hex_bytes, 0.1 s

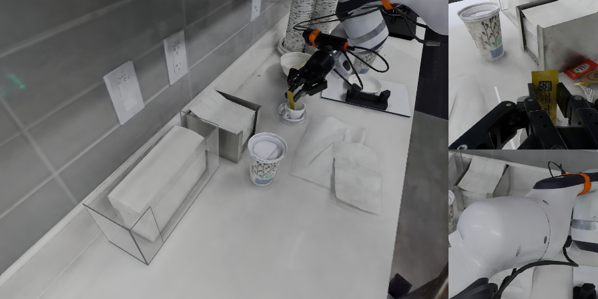R 220 488 679, -66 38 -65, -66 12 74, 27. Camera 584, 1 74 68, 100 -2 0

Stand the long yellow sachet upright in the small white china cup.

8008008008087FE7FCFF2
